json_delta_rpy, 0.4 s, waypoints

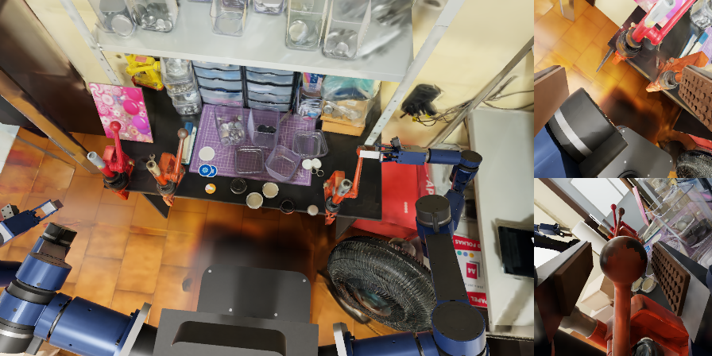R 557 -305 226, 0 100 -7, 68 -5 -73, 45. L 239 534 339, 56 4 -83, 52 -79 32, 75. Camera 37 -39 1217, 37 2 -93, 10 -100 2

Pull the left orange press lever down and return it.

{"right": {"position": {"x": -0.1, "y": -8.1, "z": 0.9}, "rotation": {"roll": -0.6, "pitch": 0.0, "yaw": -0.6}, "grip": 0.66}, "left": {"position": {"x": 2.0, "y": -1.9, "z": -0.1}}}
